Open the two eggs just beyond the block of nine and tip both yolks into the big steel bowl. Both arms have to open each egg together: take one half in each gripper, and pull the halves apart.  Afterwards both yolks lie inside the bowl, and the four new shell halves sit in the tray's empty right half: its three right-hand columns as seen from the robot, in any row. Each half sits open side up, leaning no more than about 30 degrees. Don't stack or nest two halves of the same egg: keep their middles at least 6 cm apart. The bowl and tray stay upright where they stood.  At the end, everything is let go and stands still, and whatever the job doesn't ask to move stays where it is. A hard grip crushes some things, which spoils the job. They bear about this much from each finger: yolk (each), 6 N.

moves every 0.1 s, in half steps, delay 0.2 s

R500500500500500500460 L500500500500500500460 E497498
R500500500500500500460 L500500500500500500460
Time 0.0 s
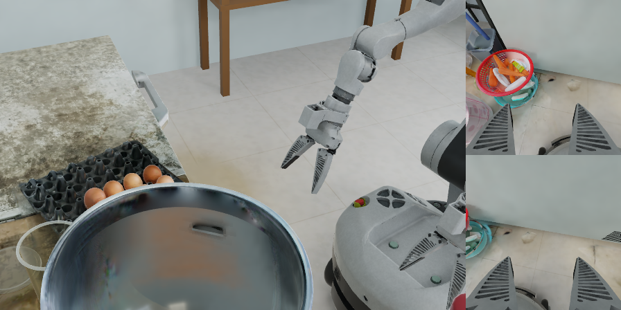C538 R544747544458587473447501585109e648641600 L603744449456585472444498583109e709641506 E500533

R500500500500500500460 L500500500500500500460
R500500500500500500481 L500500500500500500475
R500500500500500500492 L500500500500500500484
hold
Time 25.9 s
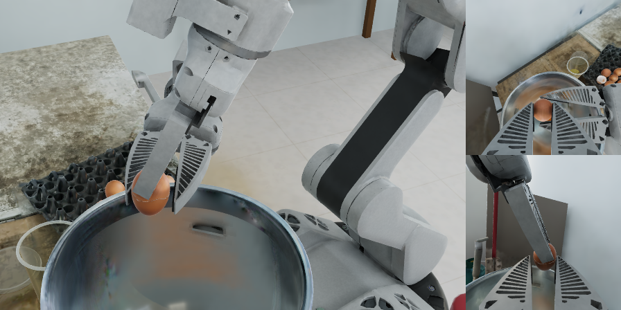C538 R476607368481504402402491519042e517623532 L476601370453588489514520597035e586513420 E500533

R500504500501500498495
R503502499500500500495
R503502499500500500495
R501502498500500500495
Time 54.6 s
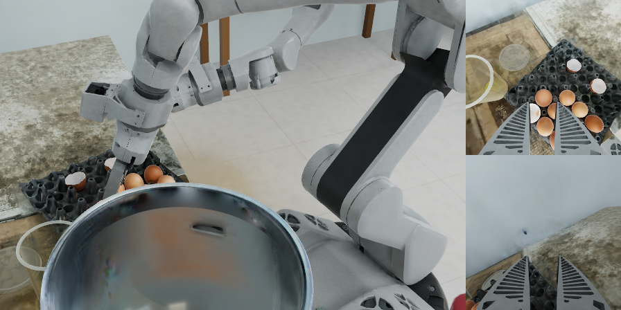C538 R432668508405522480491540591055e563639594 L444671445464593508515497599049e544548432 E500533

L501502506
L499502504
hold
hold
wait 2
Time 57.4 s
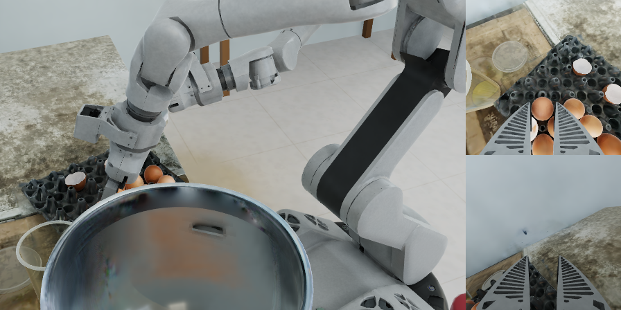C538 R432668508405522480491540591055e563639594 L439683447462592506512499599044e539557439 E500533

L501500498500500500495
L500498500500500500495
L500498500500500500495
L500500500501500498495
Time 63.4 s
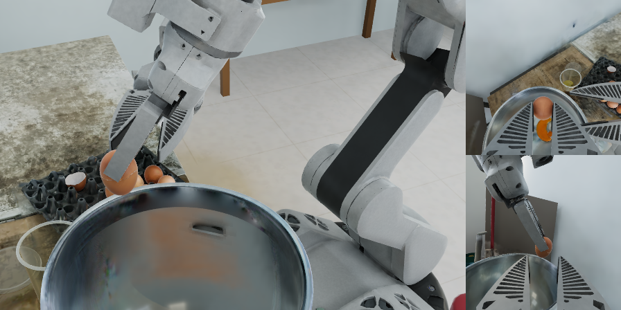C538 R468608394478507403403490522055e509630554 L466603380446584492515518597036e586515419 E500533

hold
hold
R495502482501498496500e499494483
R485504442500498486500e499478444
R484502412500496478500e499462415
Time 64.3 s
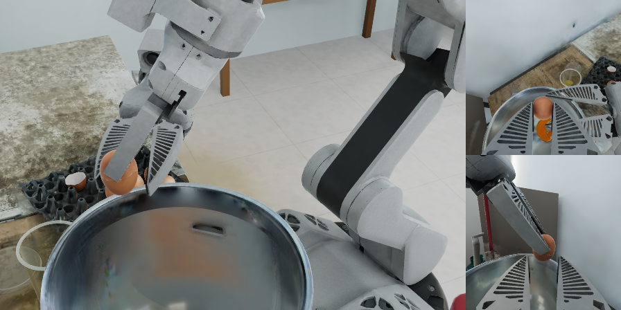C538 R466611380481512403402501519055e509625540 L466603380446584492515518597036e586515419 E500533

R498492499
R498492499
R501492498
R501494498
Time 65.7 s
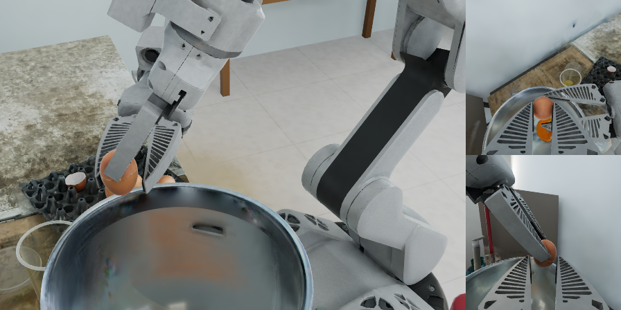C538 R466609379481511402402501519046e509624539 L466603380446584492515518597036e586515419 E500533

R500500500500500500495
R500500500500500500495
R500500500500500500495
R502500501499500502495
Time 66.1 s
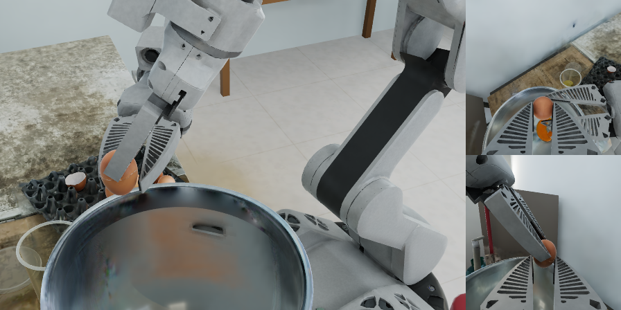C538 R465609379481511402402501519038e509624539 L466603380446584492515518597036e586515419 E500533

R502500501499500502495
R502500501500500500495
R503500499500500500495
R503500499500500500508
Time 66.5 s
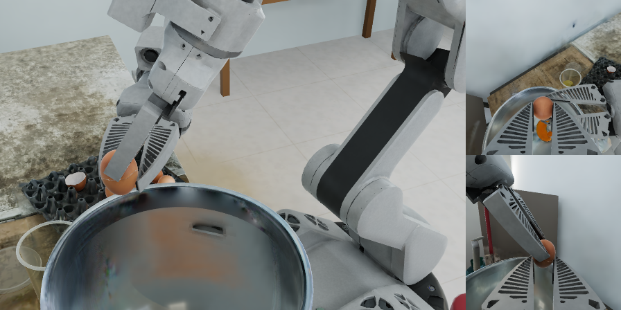C538 R465609379481510402402501519037e509624539 L466603380446584492515518597036e586515419 E500533

hold
hold
hold
L501488503
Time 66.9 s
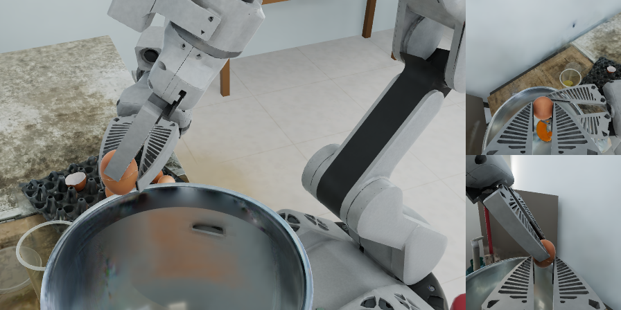C538 R465609379481510402402501519037e509624539 L466603380446584492515518597036e586514419 E500533

L501476506
R502502501 L502470508
R499504502 L499468509
R499506502 L502472508
R499506502 L502476508
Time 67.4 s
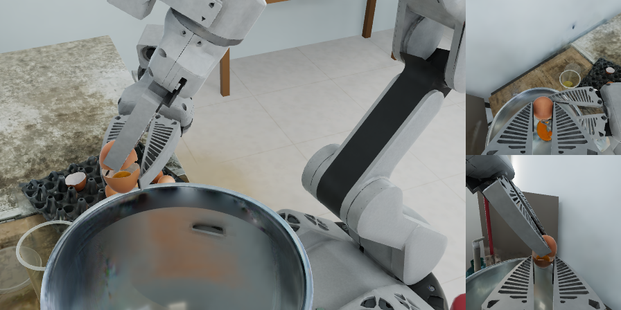C538 R466608379481510402402501519037e510624539 L466598381446584492515518597036e586513420 E500533

R499504502 L502478508
R499504502506498528500 L500480507
R499502502509496552500 L500482507
R493486503507494558500 L501484506
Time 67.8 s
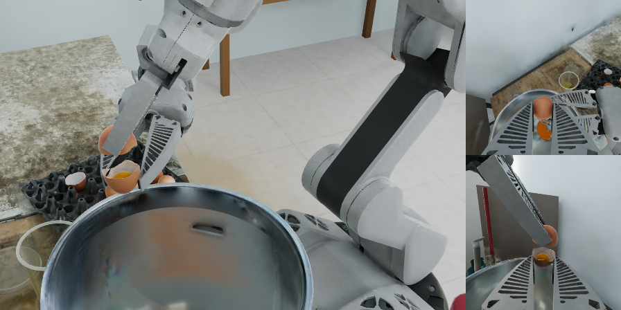C538 R467611379481511402402488518037e507623541 L466594382446584492515519597036e586511422 E500533

R492482502505496547500 L501486506
R493482500505496544500 L499486504
R496484499505494547500 L501486506
R496482499506496545500 L502488504
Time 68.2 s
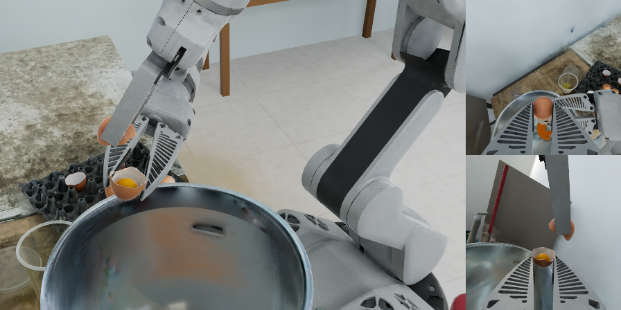C538 R467611380481511402410458513037e501621544 L466592383446584492515518597036e586510422 E500533

R496482499504496541500 L501488503
R496484499505496537500 L501488503
R496488499502498523500 L501492503
R496486499502498526500 L501494503
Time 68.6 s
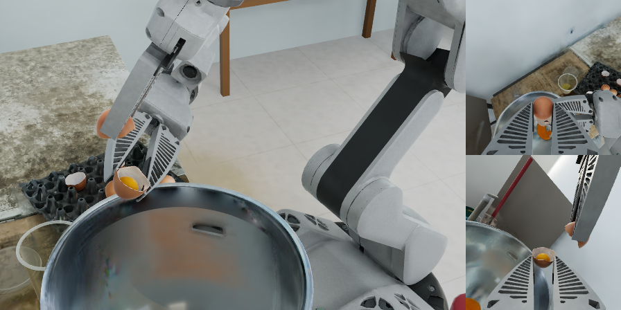C538 R466610380481510402427432508037e496618546 L466590383446584492515518597036e586509423 E500533

R501490498505496537500 L502492504
R498484499505494537500 L502492504
R498484499504494534500 L501492503
R498486499504496534500 L501492503
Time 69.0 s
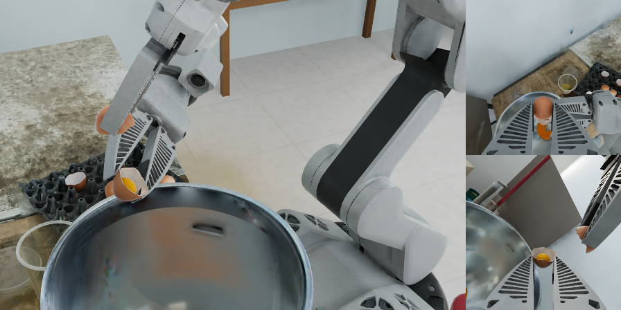C538 R466610380481510402444417503037e492615548 L466589384446584492515518597036e586509424 E500533

R498490499504496534500 L501492503
R498488499505496539500 L501492503
R498488499506496545500 L501492503
R497486498506496545500 L503492502
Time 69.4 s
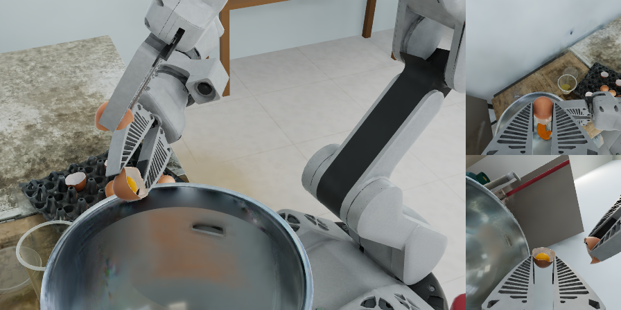C538 R467611380482509402468405497037e488611549 L466588384446584492515518597036e586508424 E500533

R496486499506496545500 L503492502
R493488500506496538500 L501494503
R490488501510494564500 L501496503
R493488500515492594500 L502494504
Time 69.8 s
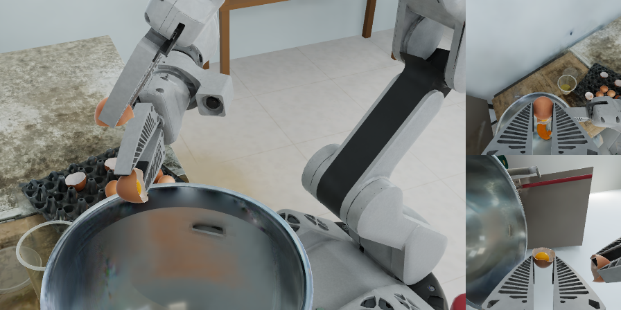C538 R468611380483509402501400491037e483605549 L466587384446584492515519597036e586508424 E500533

R487480498509496559500 L503496502
R482472498499502516500 L501496503
R488486499
R493494500
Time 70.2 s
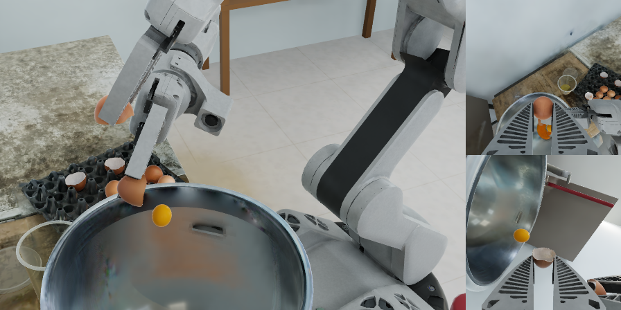C538 R467610379483509402534407486037e480600550 L466586384446584492515518597036e586508424 E500533

R493496500
R493494500
R497496501
R498496499
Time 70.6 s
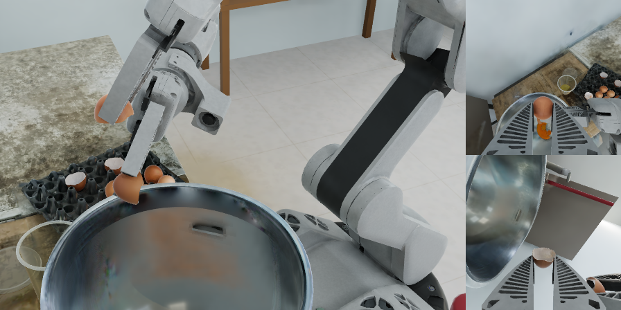C538 R466609380483508402534407486037e480600549 L466586384446584492515518597036e586508425 E500533

hold
hold
hold
hold
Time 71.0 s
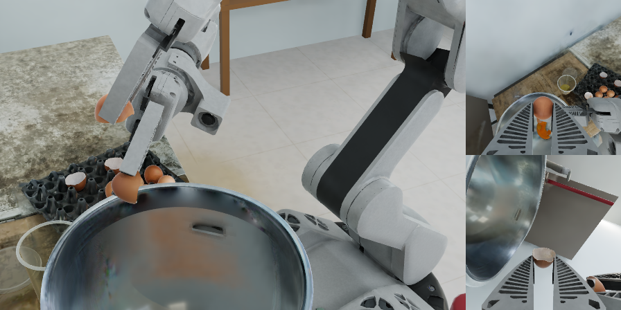C538 R466609379482508402534407486037e480600549 L466586384446584492515518597036e586508425 E500533

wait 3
R503500502499500497500e501502503
R511500502496500488500e507514504
R520500506490500472500e517532507
R526508512487502458500e528552512
R523512520485504447500e539564516
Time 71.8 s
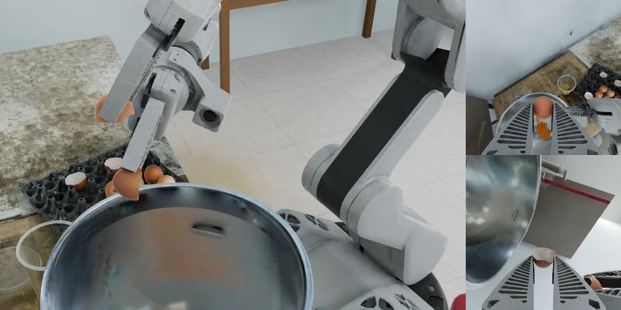C538 R468607380483504402522403492037e483605551 L466586384446584492515518597036e586508425 E500533

R513516528481508437500e549574523
R494522542479512431500e561582531
R476532558475516426500e572584540
R455548576474520423500e581584548
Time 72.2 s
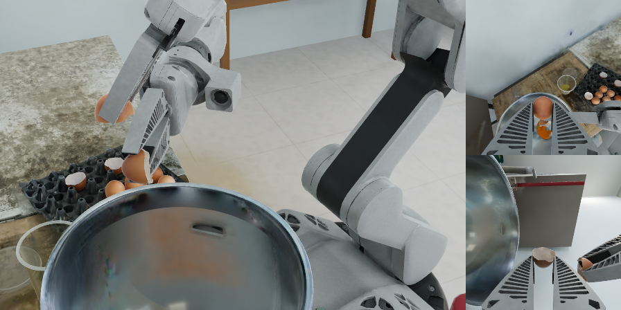C538 R467605386476497403478403509037e492618555 L466586384446584492515518597036e586508425 E500533

R430568595477524422500e588580556
R413590617479530424500e593572562
R406612639479534426500e598564570
R407630659484538430500e602554574
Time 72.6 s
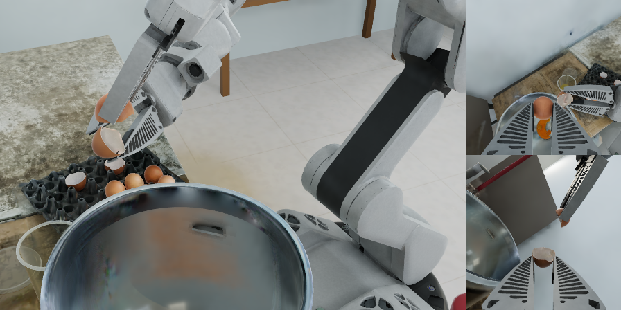C538 R448614407455496411436431535037e509632566 L466586384446584492515518597036e586508425 E500533

R413644675488538435500e602542577
R428650685488538442500e600532578
R444650690491538448500e597520578
R463640687495536453500e588510573
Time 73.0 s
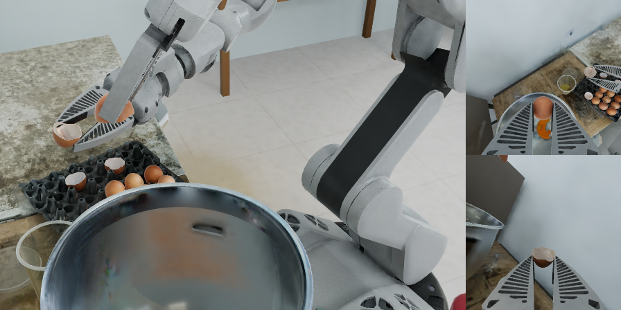C538 R427638444432511427428468562037e527639579 L466586384446584492515518597036e586508425 E500533

R477626676499534461500e578502566
R492608658501528469500e570498558
R500586630499522476500e558494550
R505564597500516481500e542494538
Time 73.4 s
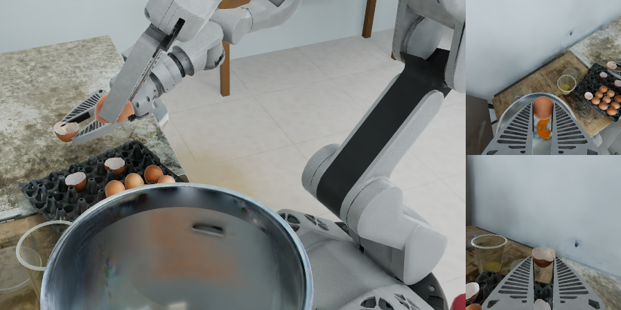C538 R420658476422526443438484577037e539641590 L466586384446584492515518597036e586508425 E500533

R507538558501508488500e526494522
R507518522e512498510
R507508504
R506502499
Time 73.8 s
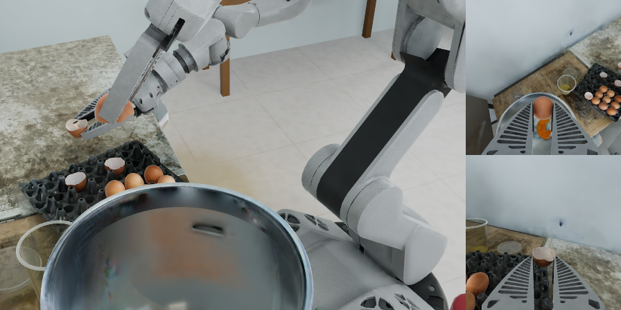C538 R420667489421533449443489581036e546640595 L466586384446584492515518597036e586508425 E500533

R504502498
hold
R503502499
hold
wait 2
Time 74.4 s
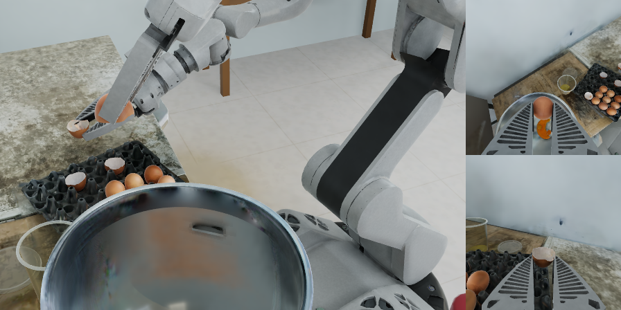C538 R421667489421533449443490581036e546640596 L466586384446584492515518597036e586508425 E500533

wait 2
R500508500e503500499
R497532498499500502500e504500501
R495556497497498505500e506500502
R498562496496496507500e506500502
R502556501497494505500e506500502
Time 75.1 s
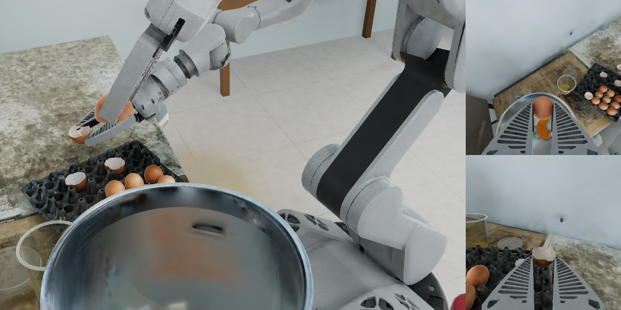C538 R421674489421533448442490581036e546640596 L466586384446584492515518597036e586508425 E500533

R504536501498496503500e504500501
R502512501e502500501
R499496497
R499496497
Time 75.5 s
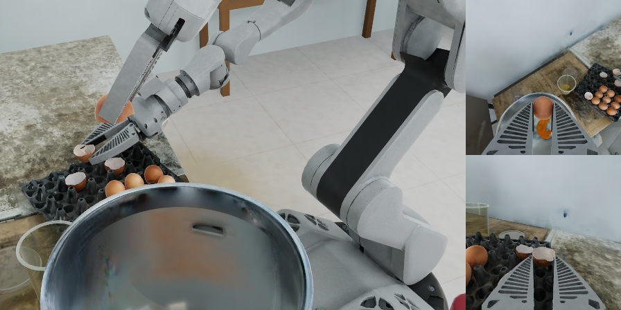C538 R421683489422531445440490580036e547640596 L466586384446584492515518597036e586508425 E500533

R499496497
R499496497
R499496497
R498496499
R498496499
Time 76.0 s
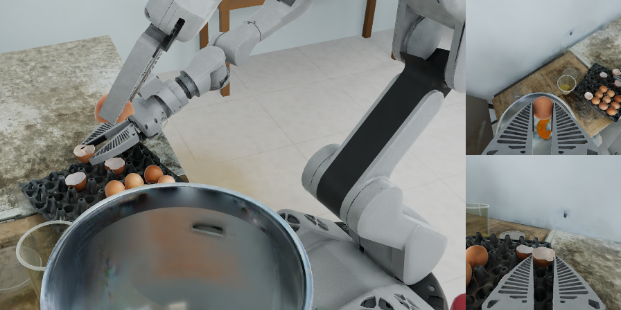C538 R421683489422531445440490580036e547640596 L466586384446584492515518597036e586508425 E500533

R498496499
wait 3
R499496502
R500494500
R500496500499500502520
R501500503500500500520
R502502501500500500511
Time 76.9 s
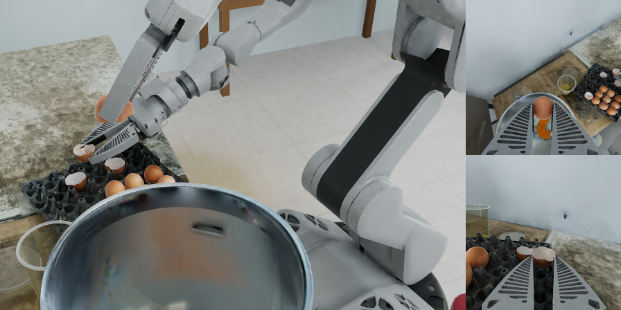C538 R421681489422530445440490580049e547640596 L466586384446584492515518597036e586508425 E500533

R502504501
R502504501
hold
hold
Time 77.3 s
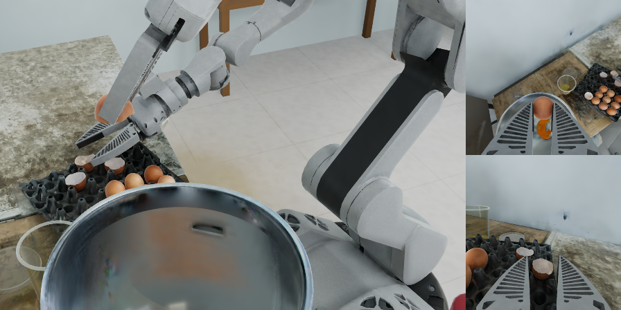C538 R421681489422530445440490580055e548640596 L466586384446584492515518597036e586508425 E500533

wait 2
R504494493497500498500e503500499
R517474475486502496500e508502496
R530446451472502491500e515502488
R541416434458504487500e522504481
R549392427446508481500e529504474
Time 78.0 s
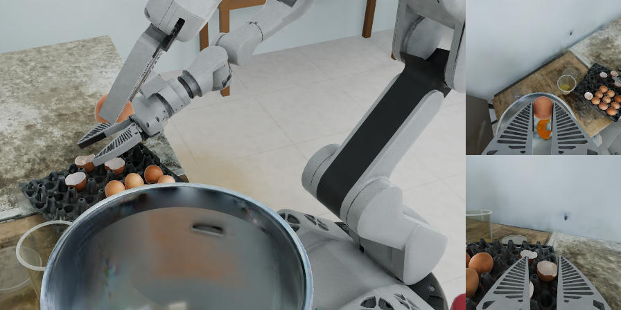C538 R424677484422527443441499580055e549640594 L466586384446584492515518597036e586508425 E500533

R553372427434512476500e535504468
R552360436429514470500e539504463
R549358451424514462500e543502461
R546362466421516453500e545498458
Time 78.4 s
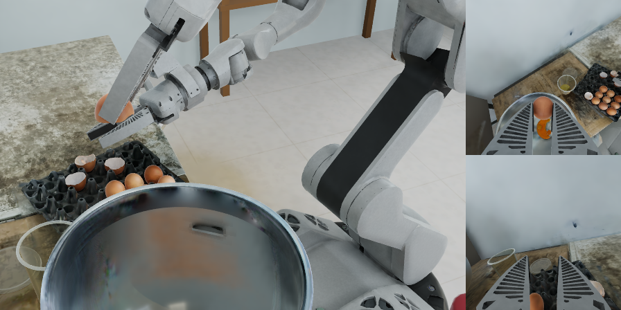C538 R437649468422514439453551572055e557641588 L466586384446584492515518597036e586508425 E500533

R545376479421516445500e547496454
R545390487422512441500e547492454
R548410486423508435500e545490453
R554426483428504431500e544488452
